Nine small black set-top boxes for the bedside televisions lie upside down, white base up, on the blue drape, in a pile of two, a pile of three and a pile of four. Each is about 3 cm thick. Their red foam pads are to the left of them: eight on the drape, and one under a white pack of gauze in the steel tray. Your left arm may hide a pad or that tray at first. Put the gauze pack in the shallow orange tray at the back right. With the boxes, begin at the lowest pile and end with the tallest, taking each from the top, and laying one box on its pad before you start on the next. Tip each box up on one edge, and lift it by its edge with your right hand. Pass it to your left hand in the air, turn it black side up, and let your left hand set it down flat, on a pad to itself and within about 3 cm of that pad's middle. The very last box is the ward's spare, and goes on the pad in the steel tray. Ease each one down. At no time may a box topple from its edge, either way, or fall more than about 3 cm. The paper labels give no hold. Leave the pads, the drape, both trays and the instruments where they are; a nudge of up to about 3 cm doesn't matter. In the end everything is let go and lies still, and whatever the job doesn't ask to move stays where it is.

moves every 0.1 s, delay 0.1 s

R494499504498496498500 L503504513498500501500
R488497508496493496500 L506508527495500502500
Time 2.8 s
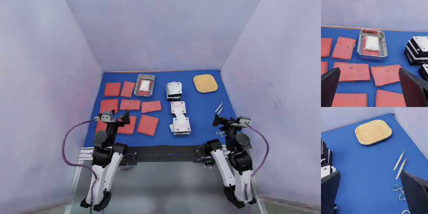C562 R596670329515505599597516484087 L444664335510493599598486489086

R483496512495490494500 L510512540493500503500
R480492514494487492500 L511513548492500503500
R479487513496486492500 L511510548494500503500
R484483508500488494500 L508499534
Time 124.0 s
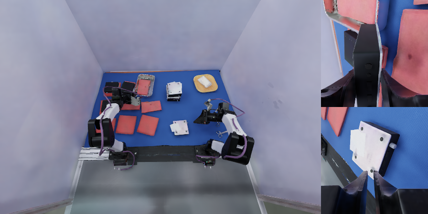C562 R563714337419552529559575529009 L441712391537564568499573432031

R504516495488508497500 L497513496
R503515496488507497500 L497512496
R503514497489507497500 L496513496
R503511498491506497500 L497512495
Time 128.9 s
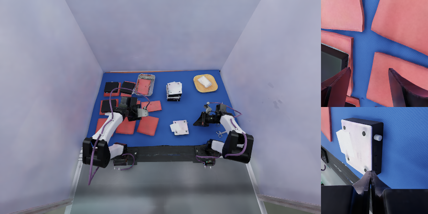C562 R563722335426562527565576504000 L456718353538585536512534407055

L546467512515485484495
L541465515516488484500
R499503500 L542464517517486483493
R498506500 L545464518516485481493
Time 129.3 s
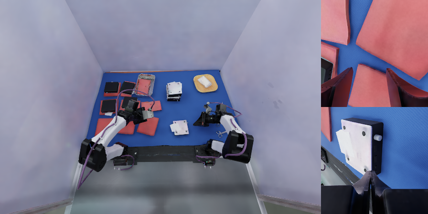C562 R564722335426562527565576505000 L465719347538585536523530407048

R498508499 L553466514516484480495
R498508498 L548464516516487480500
R496512495 L549464517516486479493
R494517493497501501500 L551465517515485477493
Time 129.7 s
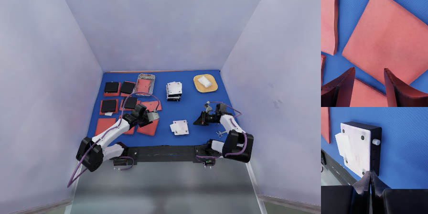C562 R564722337427562528566575507000 L475721342537584539533527410042

R494520492496501501500 L559467513515484476495
R495517493496502501500 L554467514514487477500
R495516495497502501500 L555469515513486476493
R495517496497502501500 L557470514513485474493
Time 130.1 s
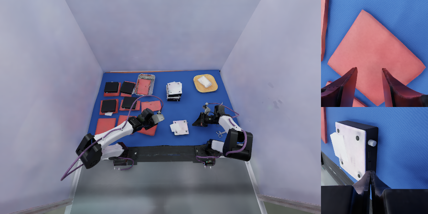C562 R563726337426561528565575508000 L484722338538582543543526413035

R494519494496502501500 L564472511512484473495
R495516495496502501500 L559470510512488474500
R496513495497502500500 L560470512511487473492
R496511496497502500500 L562470512511486471492
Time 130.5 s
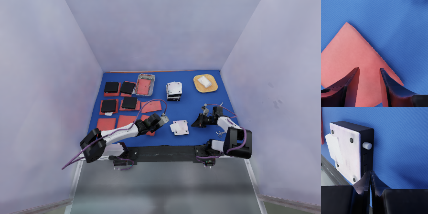C562 R561730336426561528565576508000 L493726334537581546552523418028

R496511494496502500500 L569474508511486471495
R497511493496503500500 L564472508510489472500
R498509493495503500500 L563473511510488471491
R499508493496503500500 L562471514510488471491
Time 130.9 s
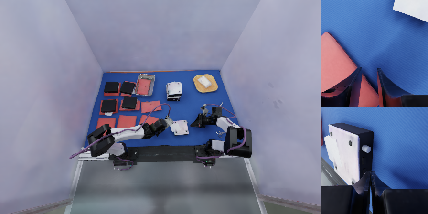C562 R560731337425560528565576509000 L501731330536579550560521423021

R499507494496502500500 L564473513510490471493
R499507493496502500500 L563472510510492472500
R499507492495502500500 L561467513510493471500
R499506493495502500500 L554466513509494473500
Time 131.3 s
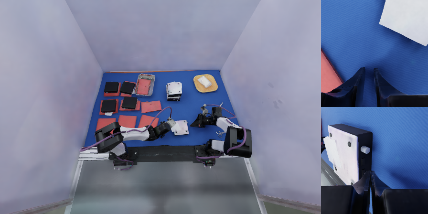C562 R560732337426560529565576508000 L508735329536576554567519428013

R500500500500500500500 L500500500500500500500
R500500500500500500500 L500500500500500500500
L498499500
L501498499
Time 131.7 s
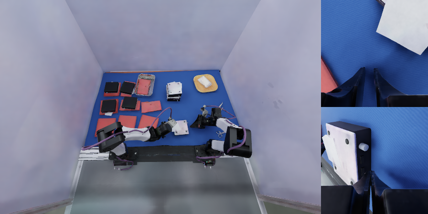C562 R560732335425561528564577505000 L509735330537574557569519430013

L501498499
L501498499
L501498499
L501498499
L501498499
L516486504502500492500
L531475508505500485500
L544467510506499478500
L556460512508499473500
L557464512507498473500
L556468510507499474500
L550469508506499476500
L543472507505500479500
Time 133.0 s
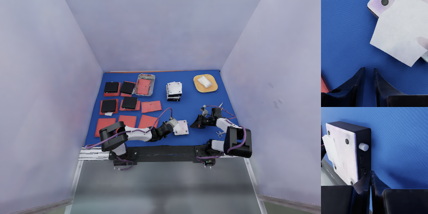C562 R560732335425561528564577505000 L514735331540570559572516432012

L537475506504500482500
L534478505503501484500
L532481504503501486500
L531483503503502487500
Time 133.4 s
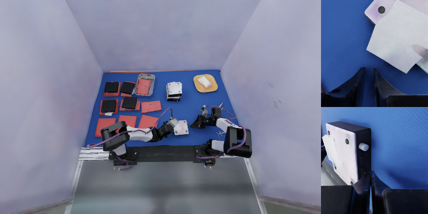C562 R560732335425561528564576505000 L516735331542568560573514433012

L531483502502502487500
L529483502502502487500
L528483502502502487500
L528483502502502487500
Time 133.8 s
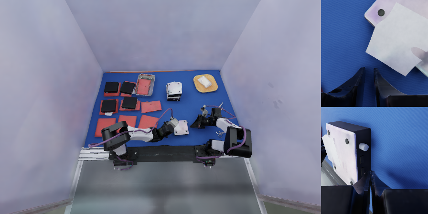C562 R560732335425561528564576506000 L516735331542567561573515434012

L528483501501502487500
L528483501501502488500
L528483501501502488500
L528483501501502488500
L527483501501502488500
L527483501501502488500
L527483501501502488500
L525470501501502488500
L522457501501502488500
L522451501501502488500
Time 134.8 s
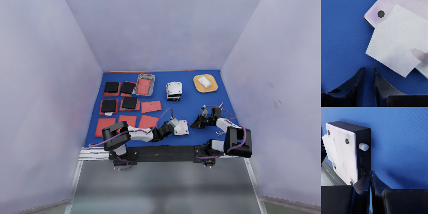C562 R560732335425561528564576506000 L516735332541568561574515434012

L522444501502502486500
L528445505504501483500
L535446508505501480500
L538449509506501479500
